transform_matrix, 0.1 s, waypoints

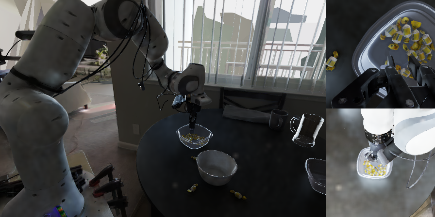R 644 110 85, 0 -1 -100, 71 70 -1, 25. Camera 52 -502 585, 51 76 -41, 83 -55 0
matrix: -0.700 0.714 -0.001 0.644 0.714 0.700 -0.008 0.110 -0.005 -0.006 -1.000 0.085; gripper: 0.025

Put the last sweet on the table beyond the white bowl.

matrix: -0.698 0.716 -0.001 0.644 0.716 0.698 -0.005 0.109 -0.003 -0.005 -1.000 0.085
